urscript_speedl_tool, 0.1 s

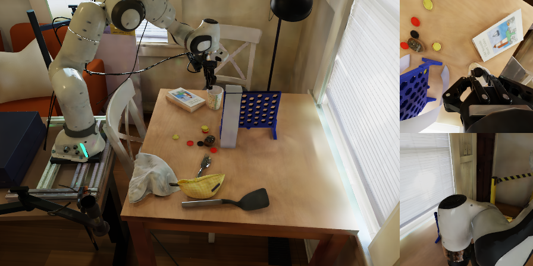R 46 855 1368, 0 100 3, -31 -3 95, 31. Camera 1009, 0 65 76, 100 0 0

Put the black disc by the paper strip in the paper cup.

speedl(in_tool([-0.036, 0.024, 0.086, 0.00, 0.00, 0.00]), a=5)
rq_move(221)
